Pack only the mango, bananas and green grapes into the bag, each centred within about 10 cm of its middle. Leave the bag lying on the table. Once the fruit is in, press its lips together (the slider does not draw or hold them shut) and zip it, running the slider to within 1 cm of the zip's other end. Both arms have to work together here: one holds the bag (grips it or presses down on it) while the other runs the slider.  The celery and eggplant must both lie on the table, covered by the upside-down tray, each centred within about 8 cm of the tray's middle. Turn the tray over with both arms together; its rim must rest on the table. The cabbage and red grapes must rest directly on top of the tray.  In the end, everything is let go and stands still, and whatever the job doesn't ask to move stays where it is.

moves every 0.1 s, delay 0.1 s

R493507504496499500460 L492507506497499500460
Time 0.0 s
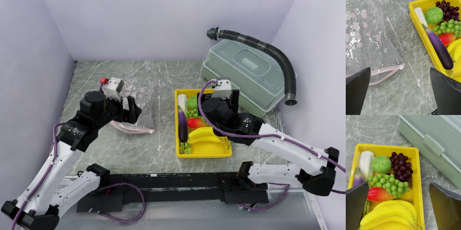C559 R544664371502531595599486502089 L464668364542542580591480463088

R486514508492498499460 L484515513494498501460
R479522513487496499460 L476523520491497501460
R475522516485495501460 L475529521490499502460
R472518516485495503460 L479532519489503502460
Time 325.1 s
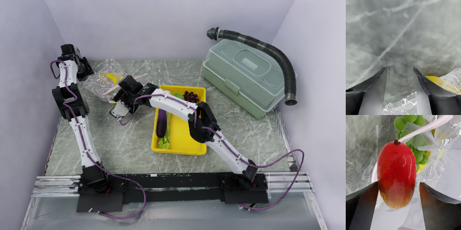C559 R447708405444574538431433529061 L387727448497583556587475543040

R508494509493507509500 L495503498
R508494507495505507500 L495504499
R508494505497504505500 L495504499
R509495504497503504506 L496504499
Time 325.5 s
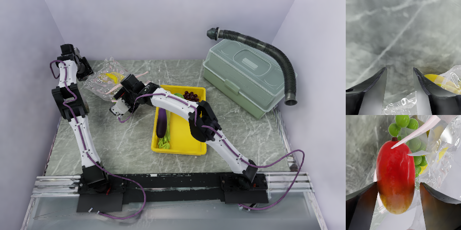C559 R448710407442573537437431536062 L387727448497583555587474543040

R510494503498503504506 L496504499
R510495502498502504512 L496504499
R511495501498502503511 L496504499
R511495500497502503517 L496504499
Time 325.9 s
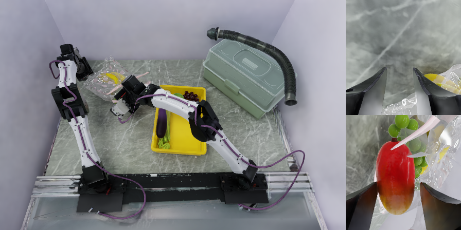C559 R448711407441571538438430536062 L387727448498583556586473543040

R512495500497502502516 L496504499
R512495499497502502523 L496505499
R512495499497502502523 L496505499
R512495499496502501525 L496505499
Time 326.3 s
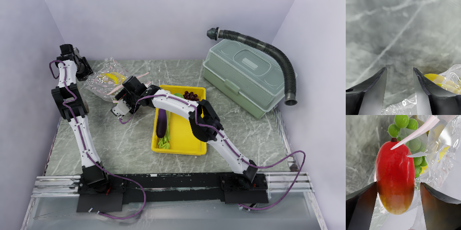C559 R448711407441571539439429535063 L387727448498583556586473543040

R511494499496502501525 L496505499
R511494499496502501525 L496505499
R511494499496502501525 L496505499
R511494499496502501525 L496505499
R511494499496502501525 L496505499
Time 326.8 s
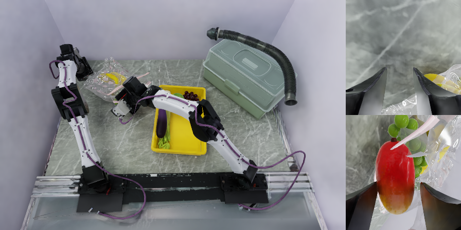C559 R448711407440570539439429535063 L387727448498583556586473543040

R511493499496502501524 L496505499
R509494498496502500524 L496505499
R506495496497501500523 L496504500
R503497496498501500523 L496503501
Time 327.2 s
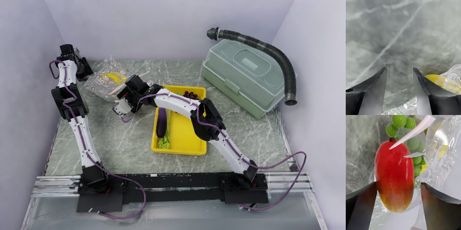C559 R450710407440570538440429537064 L387727448499583555586473543040

R503499497499501499523 L496502501
R502499499499502499523 L495502502
R501500500500501499523 L495501503
R501500500500501499523 L495500503
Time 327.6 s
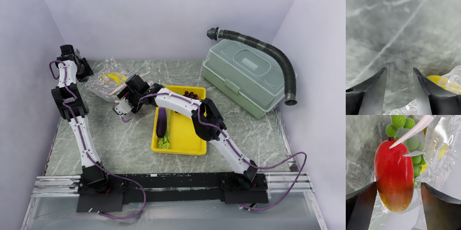C559 R451710407440571537440430538064 L387728447499584554586473543040

R501500500500501499523 L496500504
R501500500500501499523 L497500504
R501500501500501499523 L498499505
R501500501500501499523 L498498505
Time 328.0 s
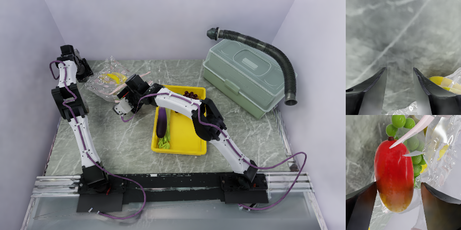C559 R451710407440571536440430539064 L387728446497585553586475544040

R501500501500501499523 L498498505
R500501501501500499523 L499497505
R500502501501500499523 L499496505
R500502501501500499523 L499495505
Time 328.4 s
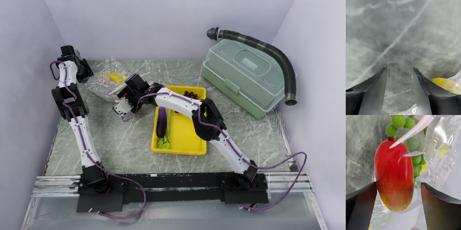C559 R451709406440571536441430540064 L386729446497585553586475544040

R500502502501500499523 L499495504
R500502502501500500523 L500495503
R500502502501500500523 L500496503
R500503502501500500523 L500496502
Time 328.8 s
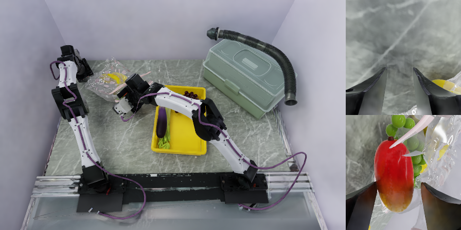C559 R451709406440571536441430540064 L386729447497584554586475544040

R499503501501500500523 L500497501
R499502501501500500523 L500497501
R499502501501500500523 L500497501
R500502502501500500523 L500497501
R500503502501500500523 L501497501
R500502502501500500523 L501497501
R498504502501500500513 L501497501
R496506503501499501513 L500497501
R496508502501499501513 L500497501
R495510503501499500513
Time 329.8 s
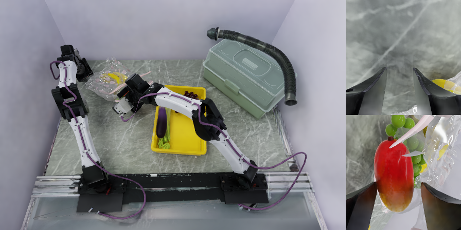C559 R451709407440571537441430540065 L386728448497583555586475544040

R496511501500499499513
R497511500499499498513 L501501499
R498511500498499498512 L501501499
R500512499498499497512 L501501499
R501513498497499496512 L501501499
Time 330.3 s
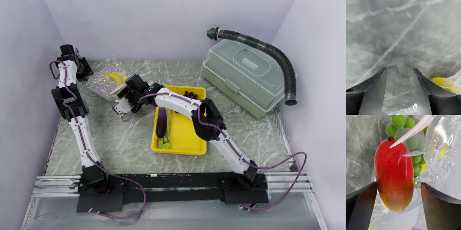C559 R451710407441571538441430539065 L386728448497583555586475544040

R501514497496499495512 L500501498
R503515496496499494512 L500501498
R504517495495499494512 L500501498
R504518495495499494512 L501501499
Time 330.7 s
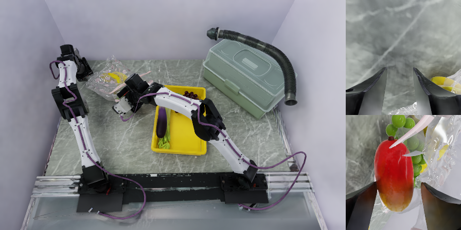C559 R451709407441572538440430539065 L386728448497583555586475544040

R504517495495499494512 L501501499
R505518494495499495514 L501501499
R506520494496499495514
R507521493496499495518
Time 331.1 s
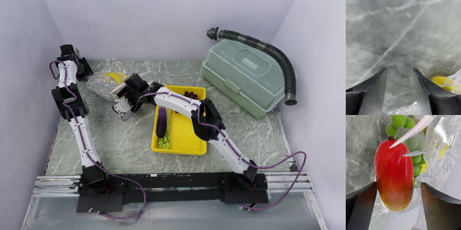C559 R451709407442572538440431540065 L386728448497583555586475544040

R507522493496499495518
R508521492495499495523
R509519492495499494522
R509519491495498494522
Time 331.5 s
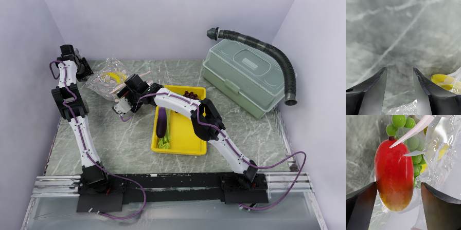C559 R451710408441571538441430539065 L386728448497584555586475544040

R509518491495498494522
R509518491494498494522
R507516491495498494522
R507516491495498494522
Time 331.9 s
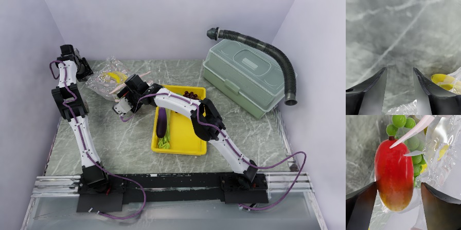C559 R451711408441571538440430539064 L386728448497584555586475544040

R507516491495498494522
R508515492495499494522
R508515492495499494522
R507515492495499494523
R508514493496499494523
R508514493496499495523
R507514493496499495523
R507514493496499495523
R507513493496499495523
R507513493496499495523
R507514493496499495523
R507513493496499495500
R507513493496499495500
R507513494496499495500
R507513493496499495500
R507513493496499495500
R506513494496499495500
R506512494496500495500
R505512495496499495496
R504511496496500495500
R504511497496500495500
R493498504
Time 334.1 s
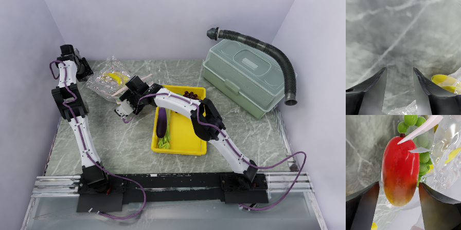C559 R455715405447578534435437542057 L386728448497584555586475544040

R485487510504500507505
R476479516507500512500 L500501498
R472474519509500514500 L501502498
R471473519509500515500 L501502498
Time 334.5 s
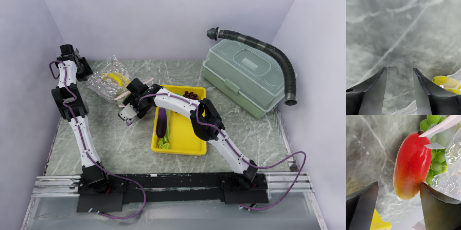C559 R459720402455585529429447546061 L386728448497583556586474543040

R473475518509500514500 L501501498
R472475518509500515500 L501502498
R472475518509500515500 L501502498
R472475518509500515500 L501502498
R472474518509500515500 L501502498
R472475518509500515500 L501502498
R472475518509500515500 L501502498
R473475518509500515500 L501501498
R472475518509500515500 L501501498
R472475518509500515500 L500501498
R472475518509500515500 L500501498
R472475518509500515500 L500502498
R472475518509500515500 L500501498
R472474518509500515500 L501501498
R472475518509500515500 L501501498
R472475518509500515500 L501501498
R472474518509500515500 L500501498
R472475518509500515500 L500501498
R472475518509500515500 L500501498
R472475518509500515500 L500501498
R472475518509500515500
R472475518509500515500
R472474518509500515500
R474470517509500515505
R475466516509500515505
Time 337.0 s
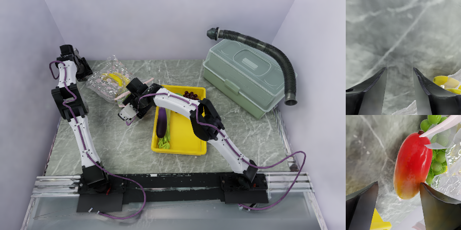C559 R459720402455585529429447546062 L386728448497583555586475544040

R476461515509500515500
R477456515510500515500
R480452513510500516500
R483447512510500516500
R486442509510500516500
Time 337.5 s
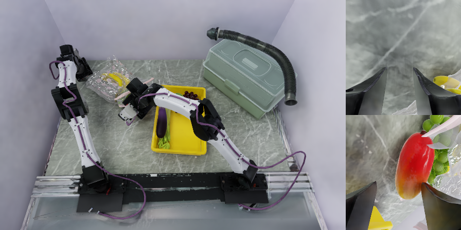C559 R460720402456585528428448546066 L386728448497583555586475544040

R490437507510500516500
R492434505511501517500 L501498502
R493430505512501518500 L499495506
R493429505513501519500 L499493508504500501500
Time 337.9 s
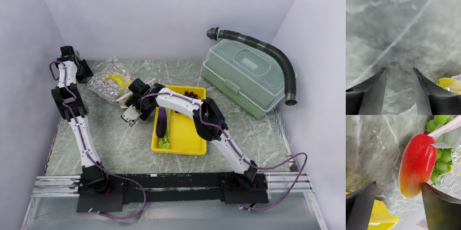C559 R465719398459588525426452547066 L386730445498586552586475545040

R485429513515501520500 L498493509504500501500
R476427520516501523500 L498493509504500501500
R470427525517502523500 L498493509504500501500
R469431525517502523500 L498493509504500501500
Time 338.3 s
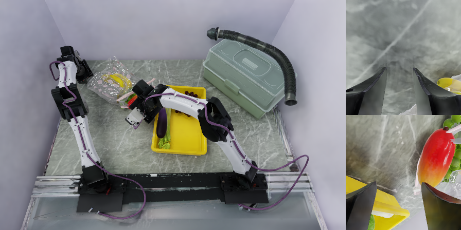C559 R470719394462590522424456548066 L386730445498586552586475545040

R469431525517502523500 L498494508504500501500
R468431526518502523500 L497496506503500501500
R469432526518502523500 L497499504
R469438525517502522500 L497499504
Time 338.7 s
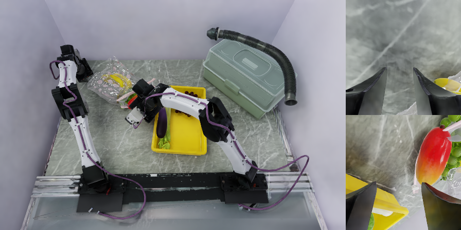C559 R470716394460589523425454548066 L387728447498585553586475544040

R478448521515502519500 L497499503
R485463514511502515500 L498500502
R490478510508501511500 L498502501
R495489506506501508500 L499503500
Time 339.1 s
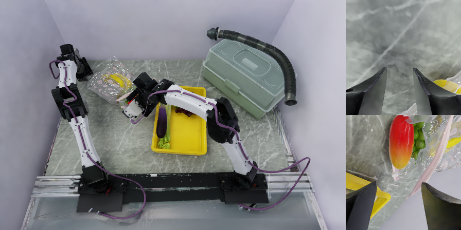C559 R467702396450581530432442544066 L386727448497584555586475544040

R495495506505501507500 L500503499
R496497506505501506500 L500503499
R495494506505501507500 L501503499
R495491507506500507500 L500503499
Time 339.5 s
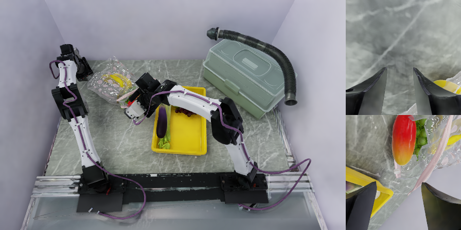C559 R470701394450581530432442544066 L386727448497583555586475543040

R495490507506500508500 L500503499
R492491509506500508500 L500501499
R490494510506500507500
R488496512506500507500
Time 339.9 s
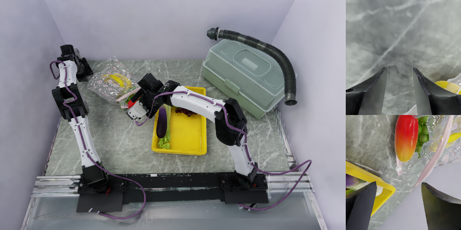C559 R472699393449580531432441544066 L386728448497584555586475544040

R488498512505500506500
R488498512505500506500
R488498512505500506500
R488498511505500506500
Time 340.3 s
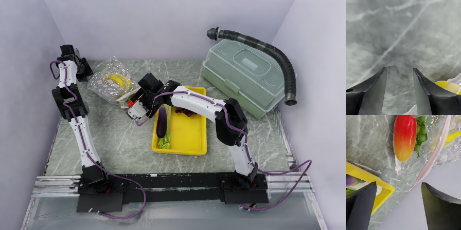C559 R472699393449580531433440543066 L386728448497584555586475544040

R489499510504500505500
R491499508504500504500
R492499507503500503500
R494502505
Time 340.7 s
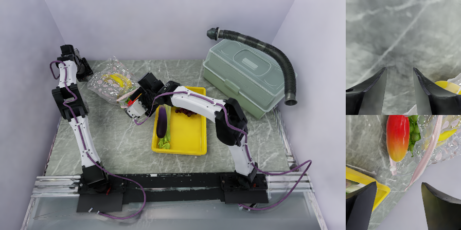C559 R470698395446577534435436542066 L386728448497584555586475544040

R497504502
R499506501
R500507500
R501507500
